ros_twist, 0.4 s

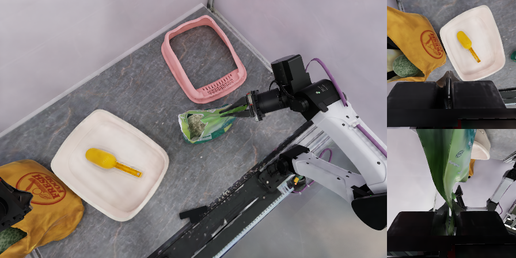R 247 -191 258, 45 75 -49, -89 38 -25, 6. L 362 296 329, 58 -5 -81, -13 -99 -3, 0. Camera 147 -2 801, 21 -16 -96, -62 -78 0

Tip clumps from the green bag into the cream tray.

right_twist: {linear: {x: 0.000, y: 0.000, z: 0.059}, angular: {x: 0.01, y: -0.02, z: 0.00}}
right_gripper: {position: 0.000}
left_twist: {linear: {x: 0.000, y: 0.000, z: 0.000}, angular: {x: 0.00, y: 0.00, z: 0.00}}
left_gripper: {position: 0.000}
